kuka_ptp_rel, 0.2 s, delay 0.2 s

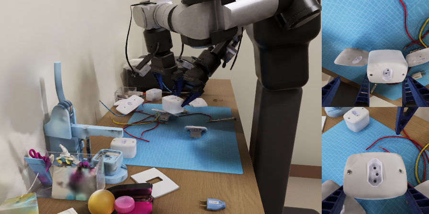R joints -40 -39 71 -129 -1 64 -35, 320 48 124, 57 53 -62, 68 -73 -1, 79. L joints -70 51 -54 -96 91 90 -12, 341 104 183, -14 -15 -98, 68 -73 1, 102. Camera 209 1135 481, 15 -93 -33, -99 -16 0

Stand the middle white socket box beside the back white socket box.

R: PTP_REL {A1 -0.22, A2 0.24, A3 0.18, A4 0.26, A5 -0.22, A6 -0.43, A7 -0.31}
R: GRIP(39.1)
L: PTP_REL {A1 -1.59, A2 -0.12, A3 -1.69, A4 0.80, A5 1.17, A6 -1.12, A7 -0.83}
L: GRIP(103.4)
